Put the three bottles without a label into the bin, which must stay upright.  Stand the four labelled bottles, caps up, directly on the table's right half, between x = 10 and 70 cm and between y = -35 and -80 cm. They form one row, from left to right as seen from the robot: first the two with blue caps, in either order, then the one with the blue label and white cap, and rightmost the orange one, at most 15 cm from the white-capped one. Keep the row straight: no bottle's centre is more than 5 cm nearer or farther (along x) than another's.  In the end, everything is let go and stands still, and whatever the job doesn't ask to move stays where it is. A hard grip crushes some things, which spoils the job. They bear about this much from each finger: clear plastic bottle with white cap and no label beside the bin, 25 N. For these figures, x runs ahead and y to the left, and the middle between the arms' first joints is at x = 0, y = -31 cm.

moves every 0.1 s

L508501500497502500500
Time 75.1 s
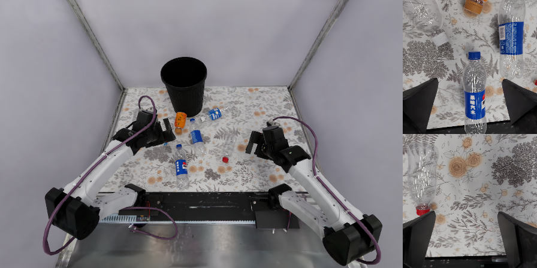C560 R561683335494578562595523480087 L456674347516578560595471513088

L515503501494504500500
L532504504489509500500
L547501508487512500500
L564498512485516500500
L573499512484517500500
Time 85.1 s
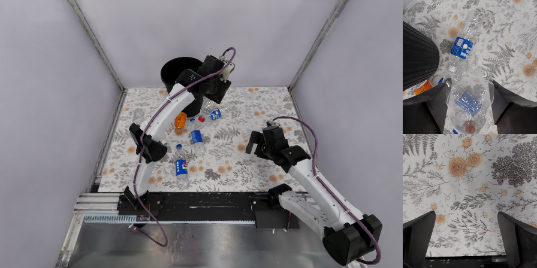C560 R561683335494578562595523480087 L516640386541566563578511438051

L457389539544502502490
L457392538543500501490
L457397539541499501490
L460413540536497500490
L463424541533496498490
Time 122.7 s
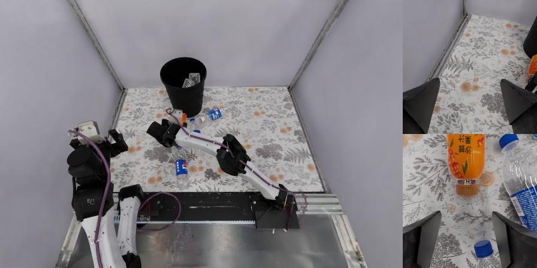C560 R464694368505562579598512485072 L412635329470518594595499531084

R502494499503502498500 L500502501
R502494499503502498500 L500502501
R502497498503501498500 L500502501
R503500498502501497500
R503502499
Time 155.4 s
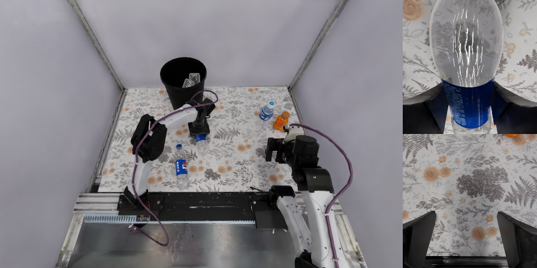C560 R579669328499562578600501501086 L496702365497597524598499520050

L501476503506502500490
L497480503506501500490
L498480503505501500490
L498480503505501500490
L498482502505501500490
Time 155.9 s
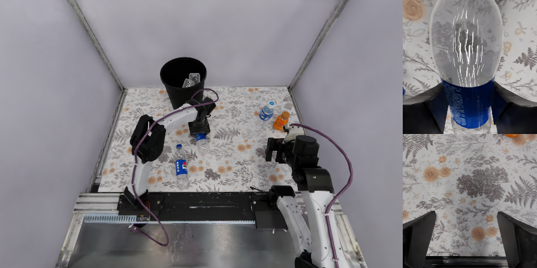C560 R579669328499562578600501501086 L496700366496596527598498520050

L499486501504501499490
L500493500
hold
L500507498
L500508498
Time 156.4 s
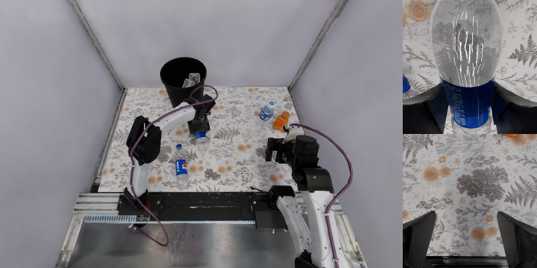C560 R579669328499562578600501501086 L496695366498595530598496519050

L499508498
L499508498
L499508498
L500506500
L501504501
L501504501
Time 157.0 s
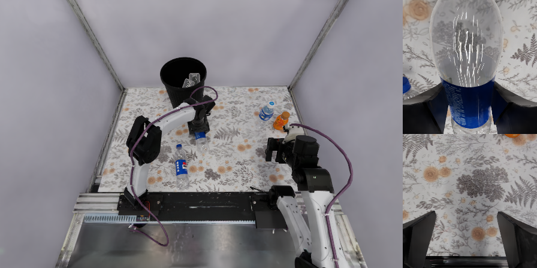C560 R579669328499562578600501501086 L496696366497595530598497519050

L501504501
L501504500
L500504500
L500504499
L500503499
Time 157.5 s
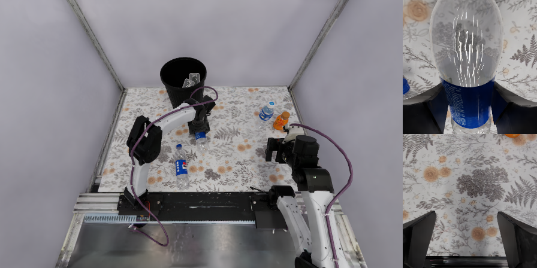C560 R579669328499562578600501501086 L496696366497595530598497519050

hold
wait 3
L508493507505503498490
L516486515511505497490
L532471526522510494490
L545457535533514492490
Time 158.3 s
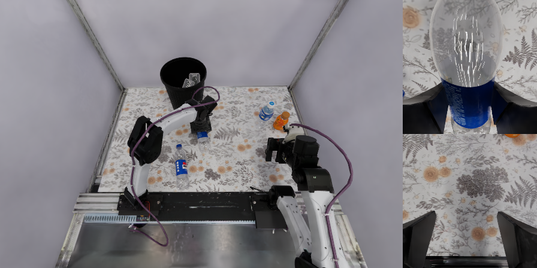C560 R579669328499562578600501501086 L500696368501593536599494513050

L557445541541516491490
L563435544547517489490
L563429544550515489490
L562425544552513489490
L560424541552511489490
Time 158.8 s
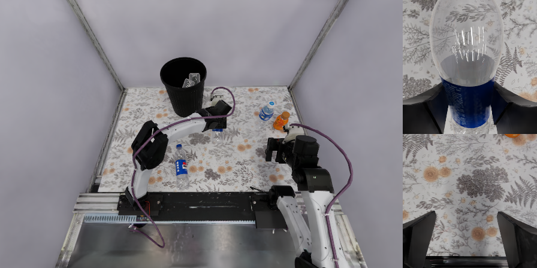C560 R579669328499562578600501501086 L523686378521568571598487484050

L559423538552509488490
L555429533551507489490
L553436530549505489490
L548451524546504491490
L543460518543503491490
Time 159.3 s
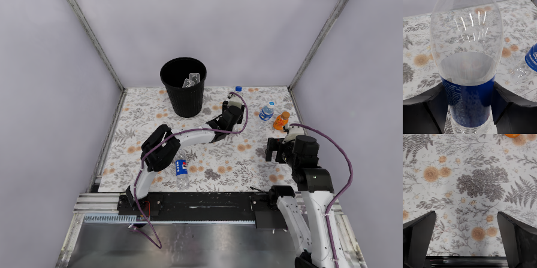C560 R579669328499562578600501501086 L544673387536522590593493464050

L535465513540502491490
L530465509537502489490
L524468506533501488490
L520470505529501487490
L515481503522501487490
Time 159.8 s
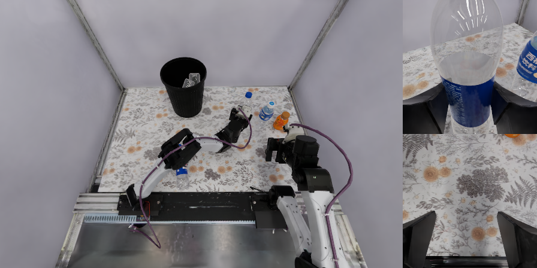C560 R579669328499562578600501501086 L554678390541494591591504460050

L510494501516501489490
L506501501511500490490
L505505500508501492490
L506498500507501492490
L505501499504501495490
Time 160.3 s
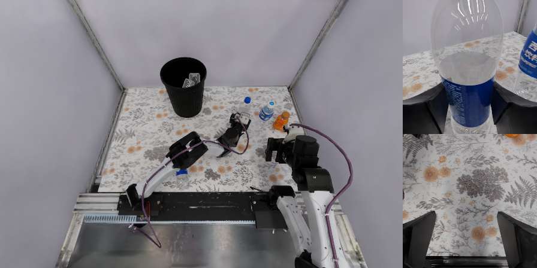C560 R579669328499562578600501501086 L556684391539482590592503460050

L505500499503501497490
L504500499
L504500499
L505500499
L505500499
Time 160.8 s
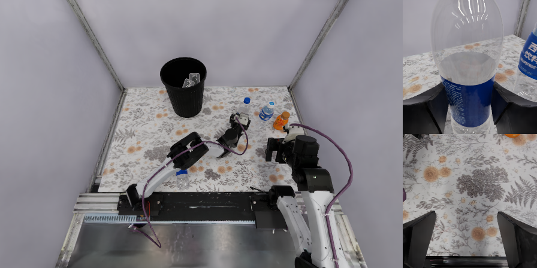C560 R579669328499562578600501501086 L556684391539479590592501460050

L505500499
L504500499
L503500499
L502500499
L502500499
L502500499
L502500499
hold
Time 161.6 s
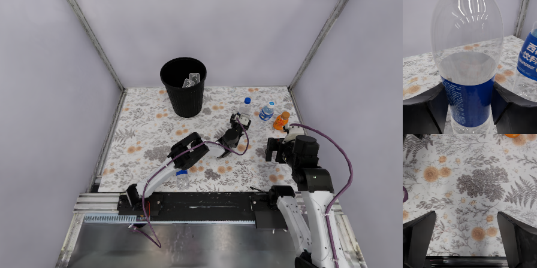C560 R579669328499562578600501501086 L557684391539478589592501460050

L501500499499501500538
L501500500499501500538
L501500500500501500533
L500497500
L499495501
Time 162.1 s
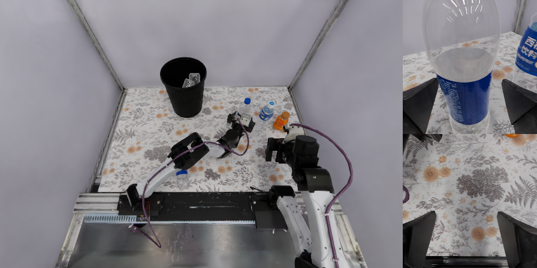C560 R579669328499562578600501501086 L557686390540480589591503459087

L498494501
L498494501
L493490493501499497500
L488485486502498495500
L481491470499498497500
L477487457497497497500
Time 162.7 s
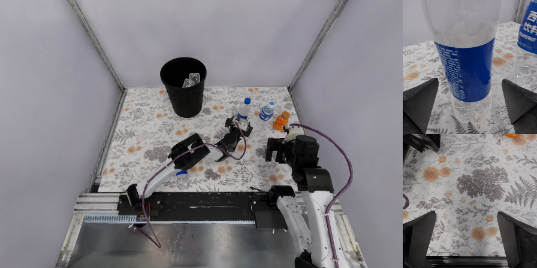C560 R579669328499562578600501501086 L554694385542485589591506458087

L467481450489496500500
L460475450481496501500
L450470460475494502500
L444473470471492504500
L441484476469490506500
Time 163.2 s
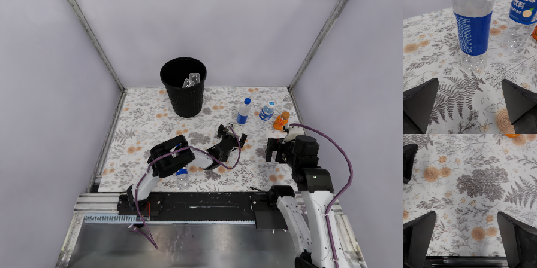C560 R579669328499562578600501501086 L541687366544509590590501456087

L438501476467490510500
L433513475465490513500
L427518474464490514500
L422517471463489514500
L421512466462489513500
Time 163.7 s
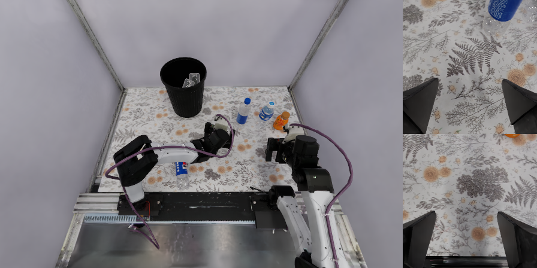C560 R579669328499562578600501501086 L522684357534546582593494464087

L420509461461488512500
L420506457460487512500
L422499455459485511500
L423494453459484510500
L426494451458483509500
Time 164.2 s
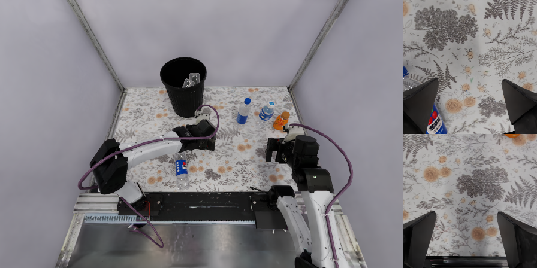C560 R579669328499562578600501501086 L498685345518581555598491481087

L427496448457483509500
L435502450459482508500
L442506453461483507500
L454509460467485506500
L463511467471487506500
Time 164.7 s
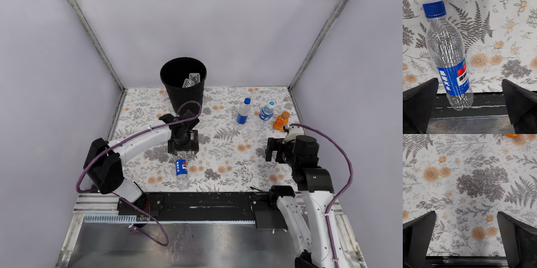C560 R579669328499562578600501501086 L480687334505598520600494503087

L472511474478490505500
L477512479483492506500
L482507484488495506500
L484505486492497505500
L485505488493498505500
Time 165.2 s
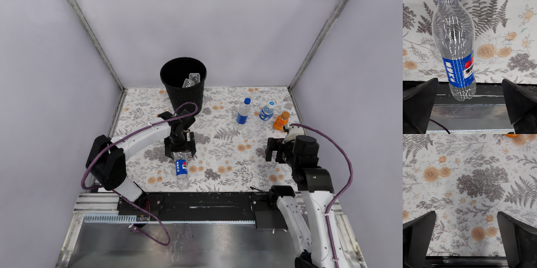C560 R579669328499562578600501501086 L476689330504600505599496511087

L486504490495498505500
L485504490495498506500
L485504491495498506500
L486503492496498505500
L490502495497498504500
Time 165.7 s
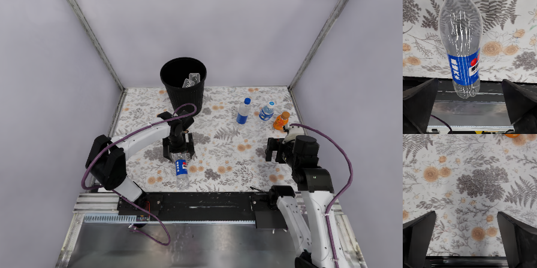C560 R579669328499562578600501501086 L473690328501600501599499513087

L494501497499499503500
L498500499
hold
hold
hold
L504510507503500498500
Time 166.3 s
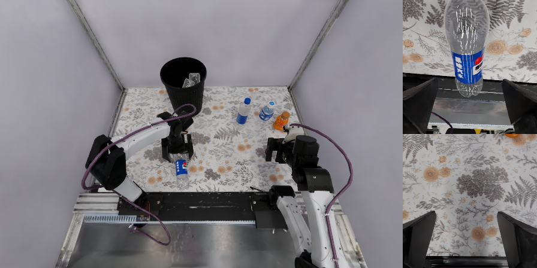C560 R579669328499562578600501501086 L472690327500600500599501514087

L508520512505499496500
L507534511504498497500
L506543510504498497500
L505541508503499498500
L504536508503499498500
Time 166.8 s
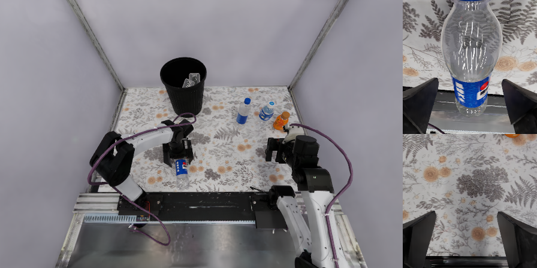C560 R579669328499562578600501501086 L471703325498600498599503515087

L506524510503499498500
L505518509503500498500
L504512508503500498495
L504509507503500498495
L504506507503500498479
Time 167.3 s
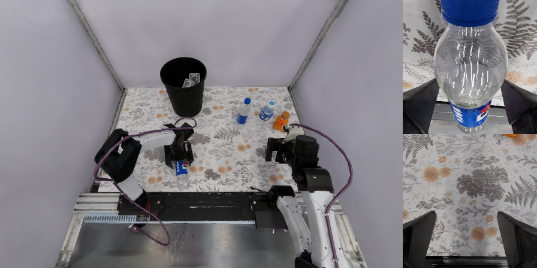C560 R579669328499562578600501501086 L471709326498600498599503515081

L504505507503500498483
L503504506502500498461
L503504505502500498472
L500493502500500500470
L497483498498500501478
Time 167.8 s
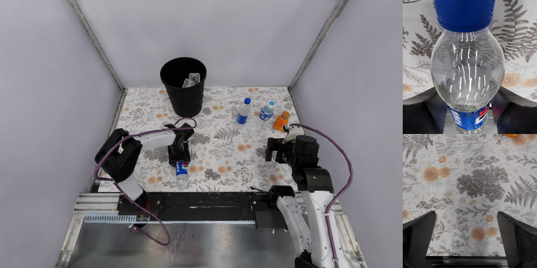C560 R579669328499562578600501501086 L471710326498600498599503515051

L502472505502501499478
L509461513507503496478
L515459520511503493490
L516462521512504491490
L511473515509503493490
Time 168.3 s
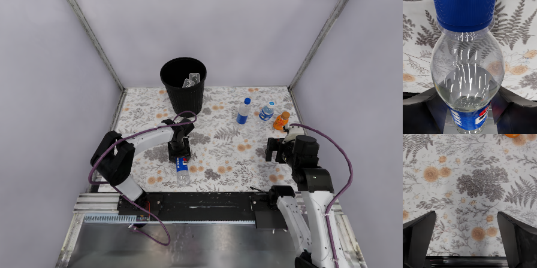C560 R579669328499562578600501501086 L473701329500600503599499515051

L507482509505503496490
L506487507504503497490
L506487507504503497490
L506488508505503496490
L506488508505503496490
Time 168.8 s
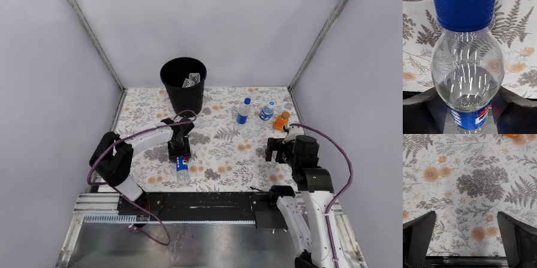C560 R579669328499562578600501501086 L473700329501600503599499514051

L506489507504502497490
L505490506504502497490
L503494504
hold
hold
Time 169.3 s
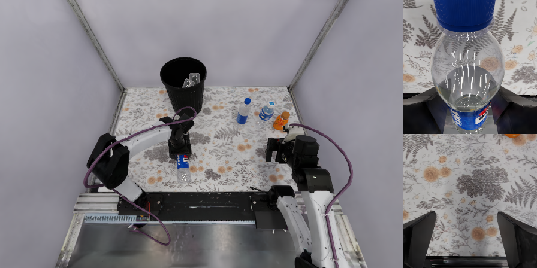C560 R579669328499562578600501501086 L475697331504600507599495512051

L500502499
L500502499
L500502499
L500502499
L500502499
L500502499
L500502499
L500502499
L506497508504502498490
L513491517509505495490
L527478535520510490490
L541466551529514485490
L554452565539517482490
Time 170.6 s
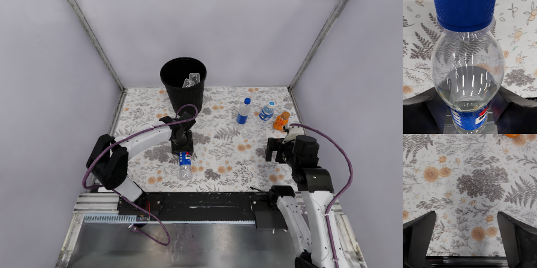C560 R579669328499562578600501501086 L480694338511597519599488503051

L560444573544518480490
L562442574547518482490
L562441574548517483490
L563439573550516484490
L564436573551515484490
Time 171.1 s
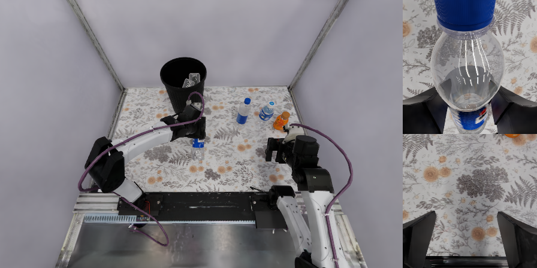C560 R579669328499562578600501501086 L499679359536574557593476473051

L563437571552514485490
L561441567552512486490
L558447561551511488490
L554449555550509488490
L547458547546508489490
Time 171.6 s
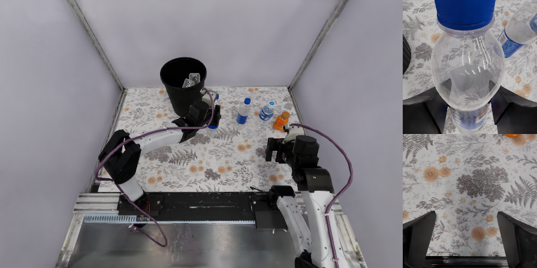C560 R579669328499562578600501501086 L518667379553533578585486449051

L541465540542506489490
L533476531536505490490
L528483524532504490490
L521496516524503491490
L516508510518502492490
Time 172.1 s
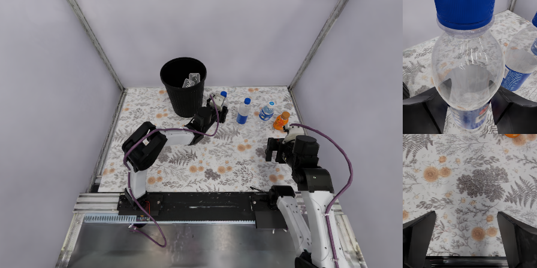C560 R579669328499562578600501501086 L528669390557506582582499443051

L510516505512502494490
L506522501509502495490
L504520500506501497490
L504515499505501497490
L504504499505501497490
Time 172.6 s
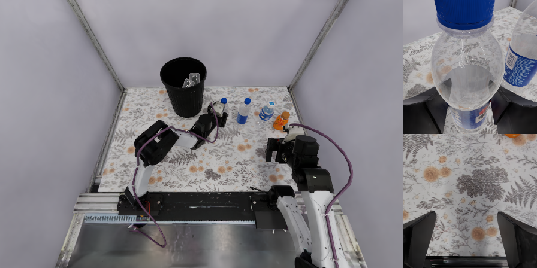C560 R579669328499562578600501501086 L529680391557503582582500443051

L503497499505502496490
L503496499505502497490
L503497499504502497490
L502499499504501498490
L502499499503501498490
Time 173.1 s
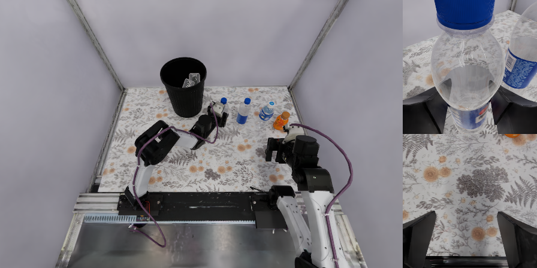C560 R579669328499562578600501501086 L529679391558500582582500442051

L502500499503501498490
L502499498
L502498499
L502497499
L502498499
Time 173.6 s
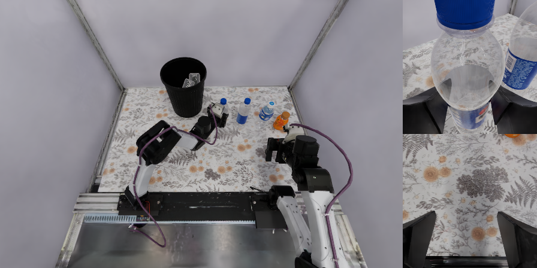C560 R579669328499562578600501501086 L529679391558497582582500442051

L502499499
L502501499
L502501499
hold
hold
hold
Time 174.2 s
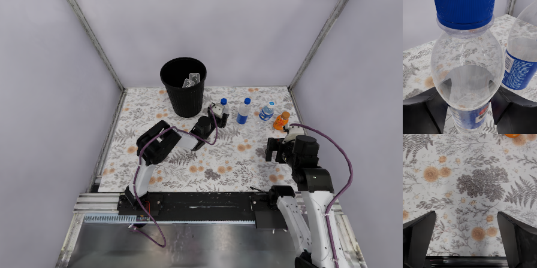C560 R579669328499562578600501501086 L530679391558497581581500442051

L500501500499500501537
L500501500499500501537
L500501500499500501533
hold
hold
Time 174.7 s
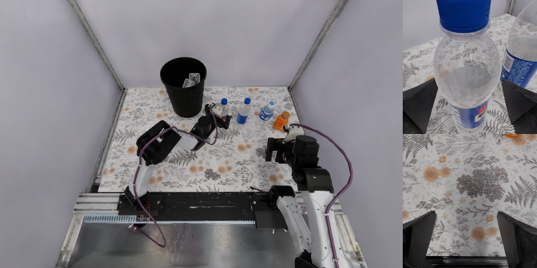C560 R579669328499562578600501501086 L530679390558497581581500442087

hold
hold
L494493494501500499500
L488488487502499498500
L476490470500500499500
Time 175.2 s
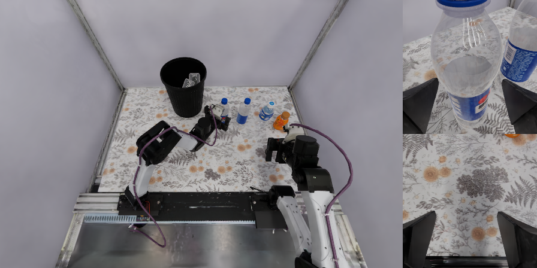C560 R579669328499562578600501501086 L528683388558502581581501441087

L466485457499500500500
L451476452495498501500
L442472455491496502500
L430478462486493504500
L422490467481491506500
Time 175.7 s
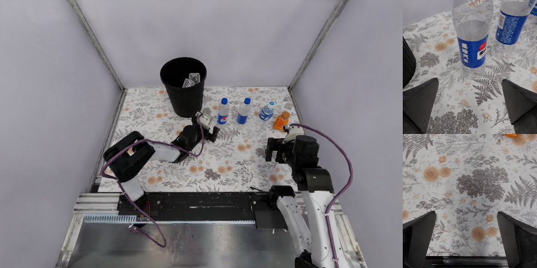C560 R579669328499562578600501501086 L513678371559511580580501440087

L414504471477488509500
L410514472473487510500
L410518468472486510500
L411521464471487510500
L412523459471486510500
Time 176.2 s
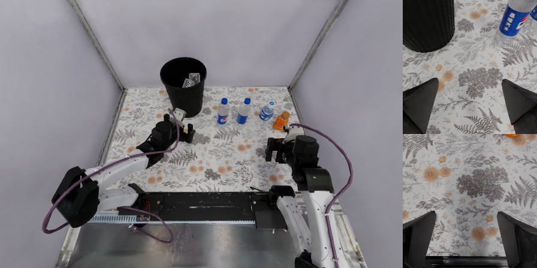C560 R579669328499562578600501501086 L481670362545531584588496453087

L413524455471485510500
L415523450472483510500
L416518448473482509500
L421508450478481508500
L425500452482480507500
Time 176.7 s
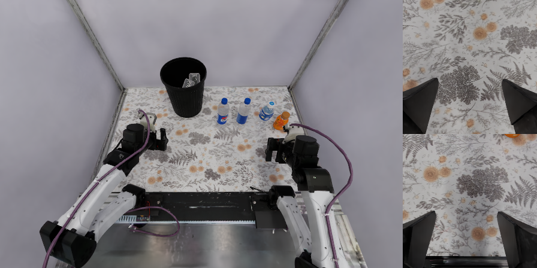C560 R579669328499562578600501501086 L445671346519556580598495480087

L438498457486482506500
L448498462489484506500
L464499473492488504500
L475498481495492503500
L486498489497496502500
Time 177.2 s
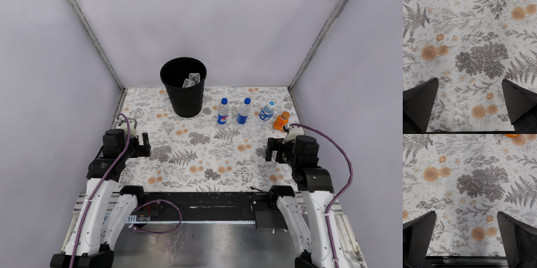C560 R579669328499562578600501501086 L428670336501564577600499499087

L493497495
L497496498
L497495500
L497495501
L497494501
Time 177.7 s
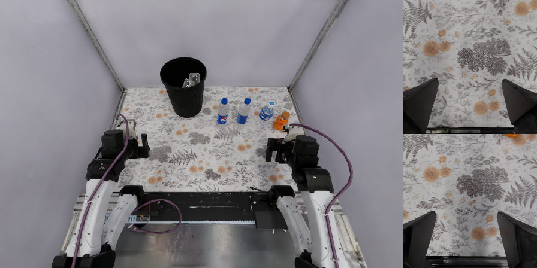C560 R579669328499562578600501501086 L428670335501565576600500499087

L497495501
L498497501
hold
hold
hold
